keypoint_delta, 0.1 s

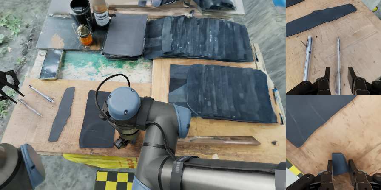R -53 717 193, -1 100 0, 68 0 73, 27. L -495 682 344, 52 79 -33, -54 0 -84, 30. Camera 736, -2 89 46, 100 2 0

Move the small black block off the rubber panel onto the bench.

R500500500518500519482500480 L495502499503497495508496502
